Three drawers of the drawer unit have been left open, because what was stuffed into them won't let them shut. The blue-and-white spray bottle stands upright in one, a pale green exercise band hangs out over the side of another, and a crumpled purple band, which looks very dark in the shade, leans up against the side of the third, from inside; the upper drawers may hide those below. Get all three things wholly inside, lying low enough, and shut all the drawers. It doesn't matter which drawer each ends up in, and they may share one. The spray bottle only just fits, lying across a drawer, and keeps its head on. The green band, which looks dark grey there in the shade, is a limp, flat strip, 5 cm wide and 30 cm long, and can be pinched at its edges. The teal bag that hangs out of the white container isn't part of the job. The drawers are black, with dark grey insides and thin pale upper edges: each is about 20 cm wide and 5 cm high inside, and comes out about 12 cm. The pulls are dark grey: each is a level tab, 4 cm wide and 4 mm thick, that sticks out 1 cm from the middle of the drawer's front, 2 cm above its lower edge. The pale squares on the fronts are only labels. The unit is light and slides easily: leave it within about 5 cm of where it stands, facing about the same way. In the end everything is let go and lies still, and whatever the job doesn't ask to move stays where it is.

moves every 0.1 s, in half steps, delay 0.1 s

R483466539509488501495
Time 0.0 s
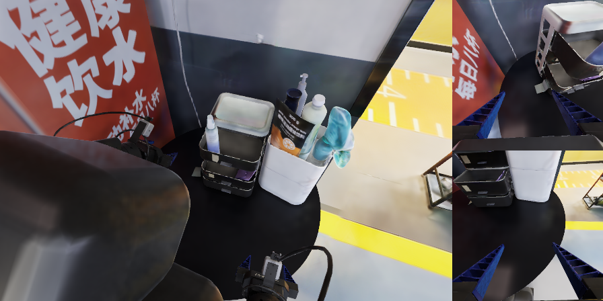C554 R532695288519559578596503474104e503630174 L446666376539558571588500452104e398660280

R468432576516476500495
R457414598523472500493
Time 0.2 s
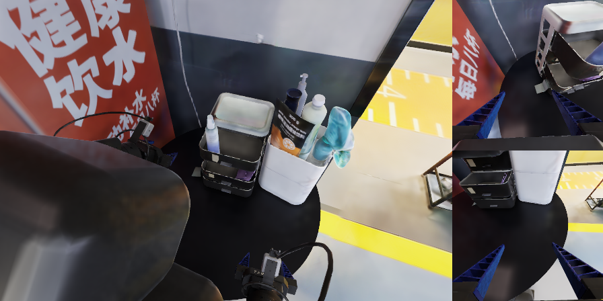C554 R529689295513555583598505482100e508632175 L446666376539558571588500452104e398660280

R456416597523472500495
R454420596522470499493
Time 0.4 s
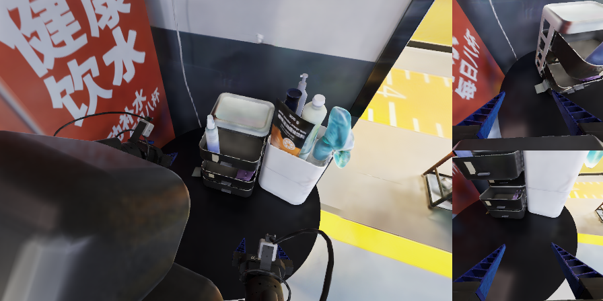C554 R524681305504548588599506492096e516637179 L446666376539558571588500452104e398660280

R453420598522470499495
R451422597521472501493
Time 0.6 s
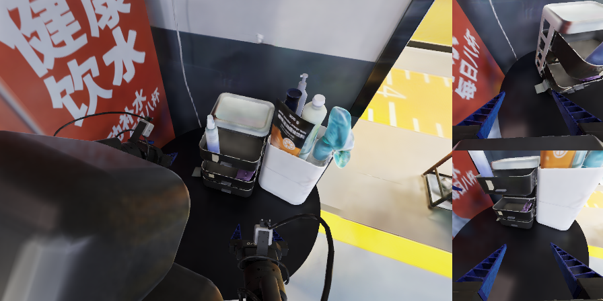C554 R520673315495542591600507503092e523641186 L446666376539558571588500452104e398660280

R451424597521472501500
R450428598522470499494
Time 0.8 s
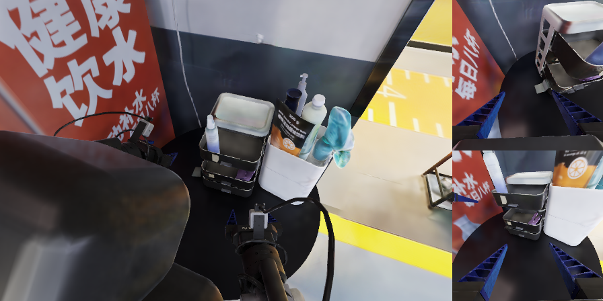C554 R514665325485535593599507513088e531646195 L446666376539558571588500452104e398660280

R450430598522472499500
R448432597522472499494
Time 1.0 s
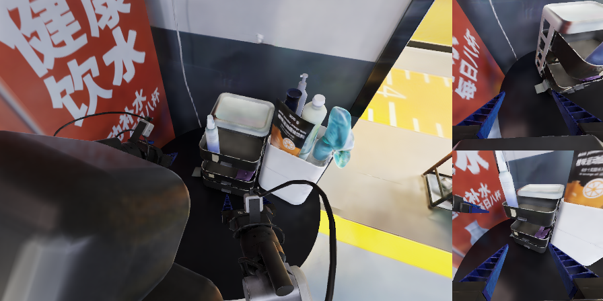C554 R509658335476528593597506524085e538648206 L446666376539558571588500452104e398660280

R444434597522472499495
R446438598521472501494
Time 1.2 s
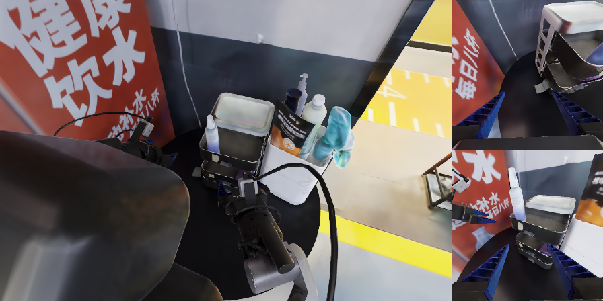C554 R504651344466521592594503534081e544649218 L446666376539558571588500452104e398660280

R443438599521472501500
R468464560513484498500
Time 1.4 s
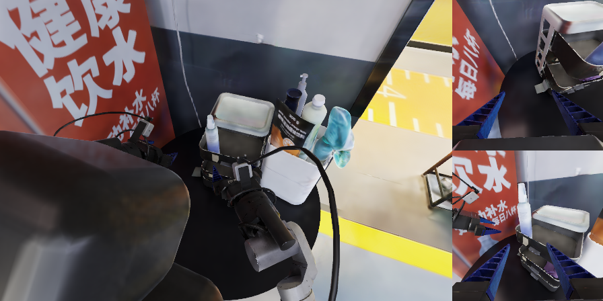C554 R497645354457513589590501544078e548648229 L446666376539558571588500452104e398660280

R490492520504496498500
R500506500
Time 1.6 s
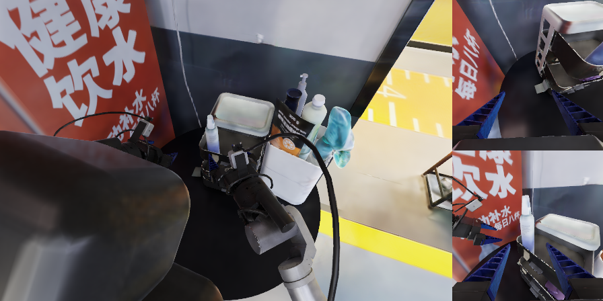C554 R496643357455512589589500545078e550647233 L446666376539558571588500452104e398660280

hold
hold
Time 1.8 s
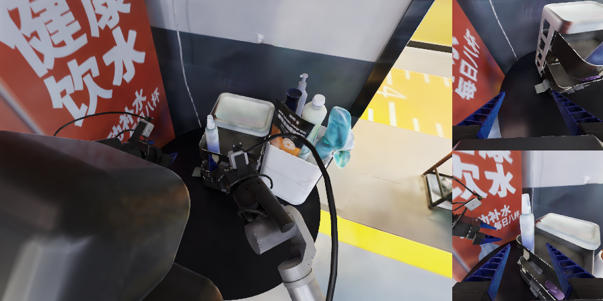C554 R496644357455512589589500545078e549647234 L446666376539558571588500452104e398660280

hold
R487504525500500500491
R474506552500498500491
R466504561500498500488
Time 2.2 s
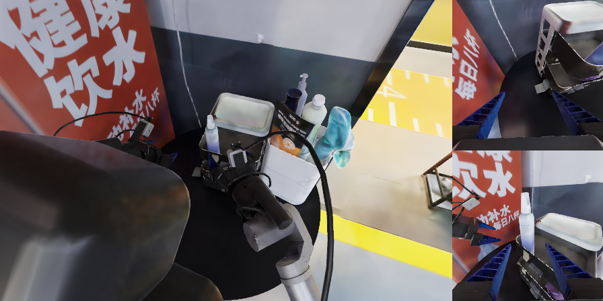C554 R494644362455512588589500546070e547648238 L446666376539558571588500452104e398660280

R469506559500500500492
R475506546499500502490
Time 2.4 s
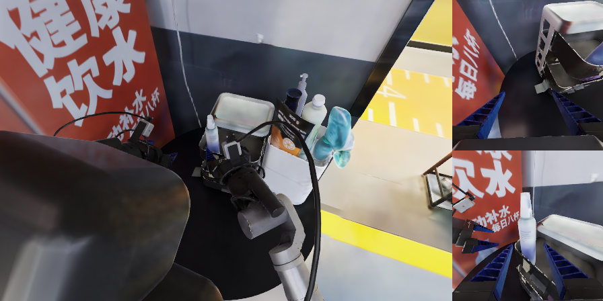C554 R491645367455512588589500546063e545648244 L446666376539558571588500452104e398660280

R482504538500500500494
R492500521500500500460
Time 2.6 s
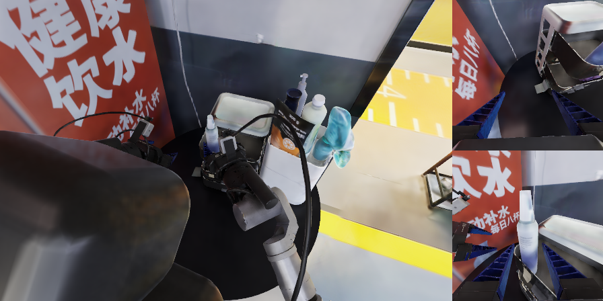C554 R489646371455513588589500546058e543649248 L446666376539558571588500452104e398660280

R496500507500500500460
R500500500500500500472
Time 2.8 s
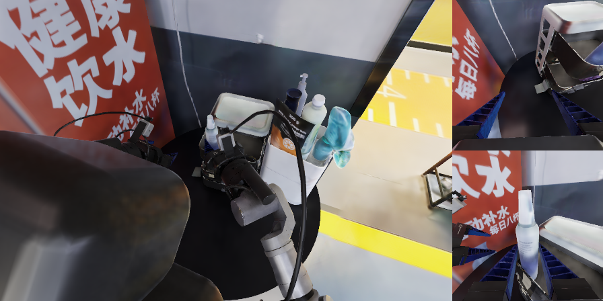C554 R488646372455512588589500546039e542649249 L446666376539558571588500452104e398660280

R500500500500500500477
R500498500500500500478
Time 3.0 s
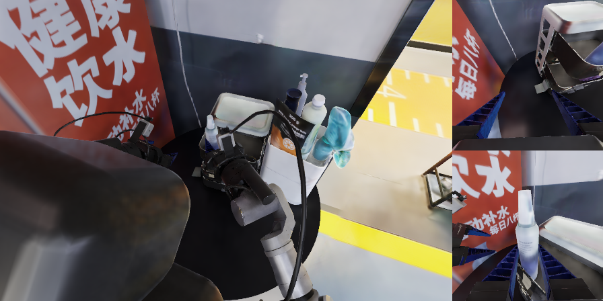C554 R488646372455512588589500546039e542649249 L446666376539558571588500452104e398660280

R500498500500500500478
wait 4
R508484507500498493490
R518466513497496486490
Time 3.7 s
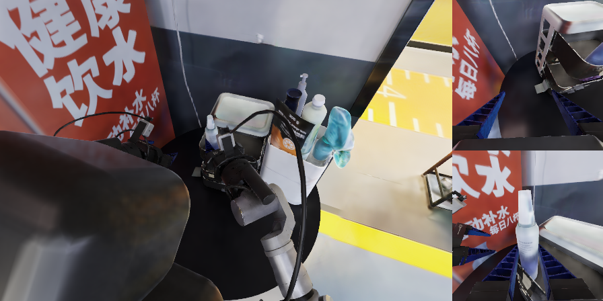C554 R488645372454514588589499546039e544647250 L446666376539558571588500452104e398660280

R524468519491490472490
R523476521489486461490
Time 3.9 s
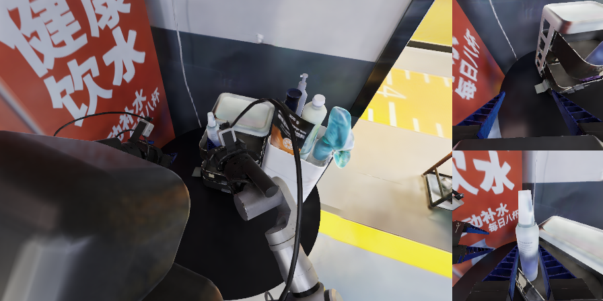C554 R491643374453522585587493549039e548642255 L446666376539558571588500452104e398660280

R524488522486484454490
R524496519483484455490
